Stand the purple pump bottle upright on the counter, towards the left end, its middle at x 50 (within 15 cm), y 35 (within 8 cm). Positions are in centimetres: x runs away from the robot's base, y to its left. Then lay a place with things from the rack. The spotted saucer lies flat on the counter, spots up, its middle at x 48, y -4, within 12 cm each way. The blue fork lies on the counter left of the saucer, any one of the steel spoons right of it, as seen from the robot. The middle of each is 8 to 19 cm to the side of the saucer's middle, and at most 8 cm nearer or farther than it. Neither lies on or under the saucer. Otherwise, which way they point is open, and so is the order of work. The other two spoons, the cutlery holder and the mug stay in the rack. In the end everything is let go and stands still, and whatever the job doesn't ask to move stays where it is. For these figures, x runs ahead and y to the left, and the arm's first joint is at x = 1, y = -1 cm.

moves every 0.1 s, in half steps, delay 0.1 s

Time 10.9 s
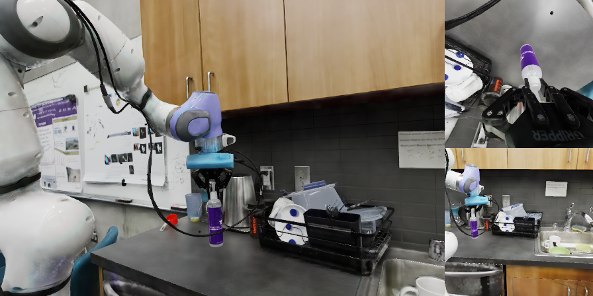C501 R490546476502594534400499508027e418450365

R427484530
R420484537502494499490
R435486528
R434486529502494499490
R430486531502494499490
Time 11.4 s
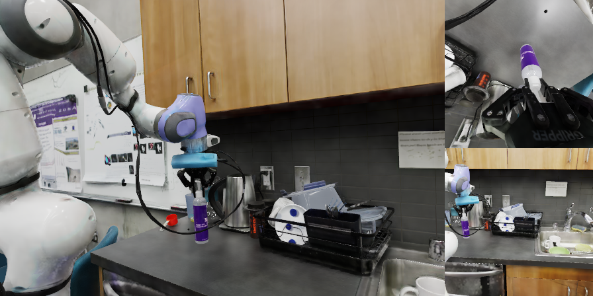C501 R477546483501594534400499504027e417450365

R421486539500494500490
R436488530
R434488533500496500490
R434488538501494497490
R425490546501494497490
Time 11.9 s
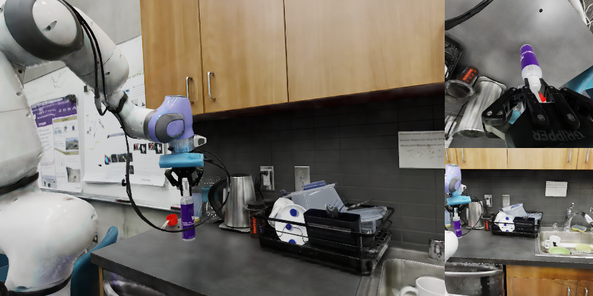C501 R465546490499594534400499501027e416450366

R441490538
R441492541499496498490
R441490546499494498490
R430488554499494498490
R446486547
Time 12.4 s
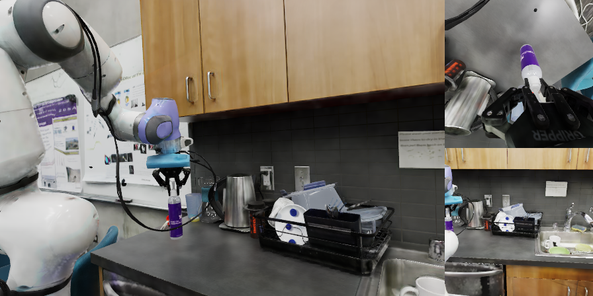C501 R453546496498594534400499497027e415450368

R443488549500494500490
R440488553
R430488559499494498490
R445486548
R441486550499494498490
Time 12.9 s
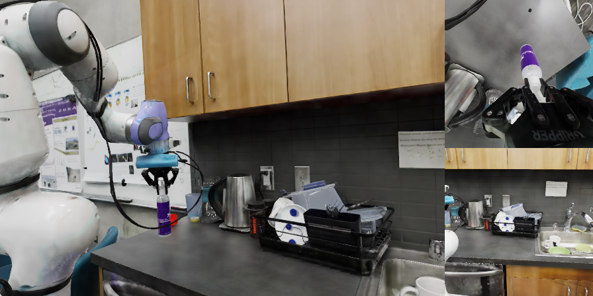C501 R440546504497594534400499493027e415450372

R440486553499494498490
R430486559499494498490
R446488550
R447504549500496500490
R454516545499496498490
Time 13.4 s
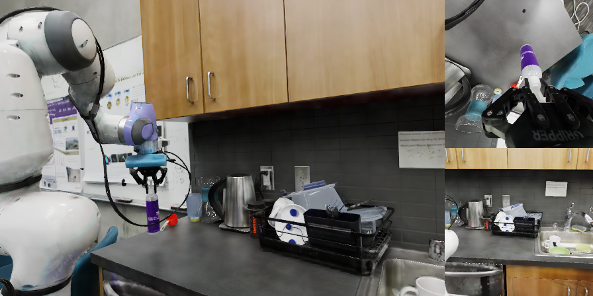C501 R428546511496594534401499489027e415451378

R456522544
R458522540499496498490
R471510533
R482510524
R492510518
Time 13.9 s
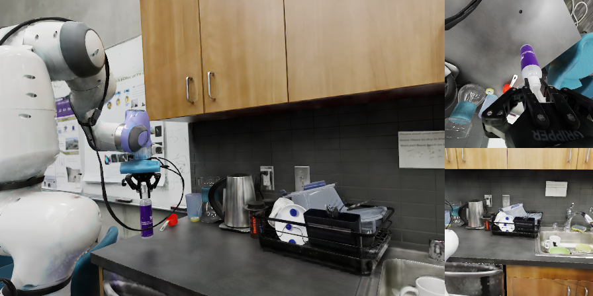C501 R421552517494594533401499487027e416452384

R495510515
R495510512
R494510510
R493510508
R493510508
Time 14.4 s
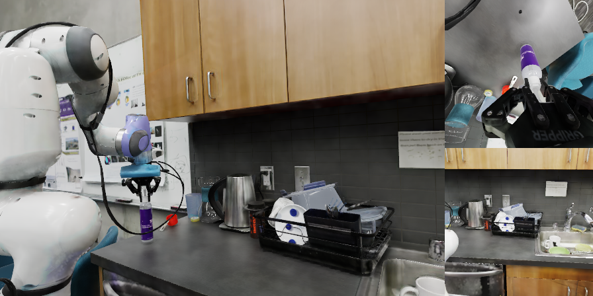C501 R421555518494594533401499487027e416453387

R494508506
R496502505
R495498503
R496498500
R496498500
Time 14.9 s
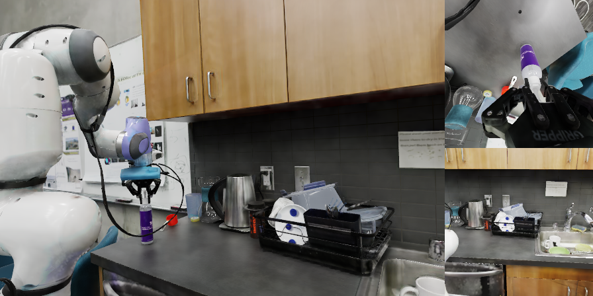C501 R420557519494594533401499487027e416453388

R496498500
R496498500
R497498499
R500498500
hold
R504498500
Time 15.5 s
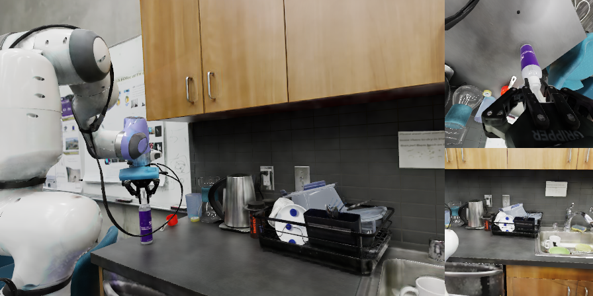C501 R419557519495594533401500487027e416453388

R504498500
hold
hold
hold
hold
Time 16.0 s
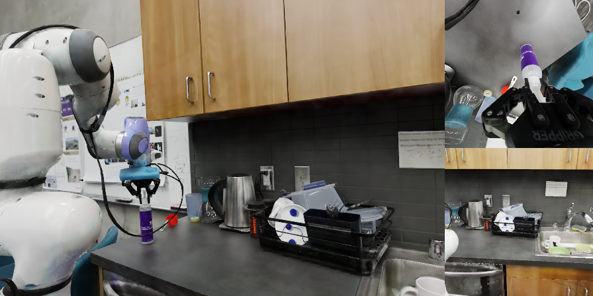C501 R420557519495594533401500487027e416453388

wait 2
R497498499500500500531
R497498499500500500531
R498498501500500500531
R499498498500500500523
R499500498500500500514
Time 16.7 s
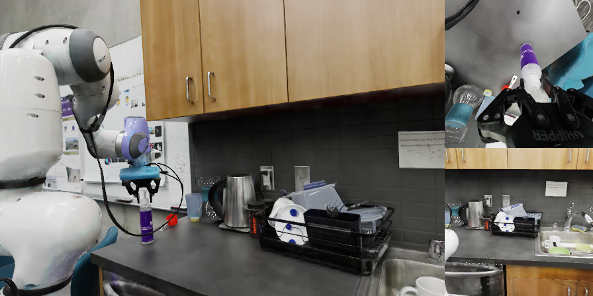C501 R420557519495594534401500487050e416453388

hold
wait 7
R499478491
R501456486
R502414476
R504380467
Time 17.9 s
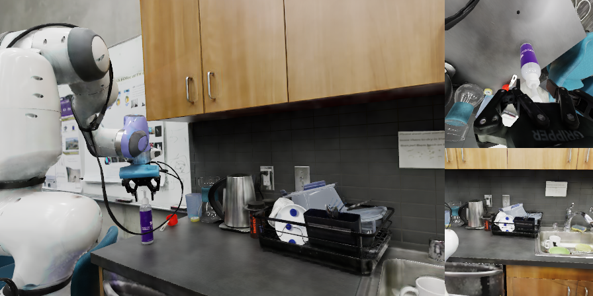C501 R420554519496594534401500487059e416453386

R518362459
R535358452500498500500
R558402453500494500500
R578448455500490500500
R587486459500486500500
